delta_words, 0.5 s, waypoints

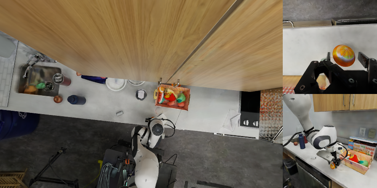R 89 1301 -87, 1 99 11, -99 -1 14, 71. Camera 1357, -1 100 9, 100 1 0

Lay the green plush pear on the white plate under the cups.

R right 11 up 102 away 4 cw 3 close 1
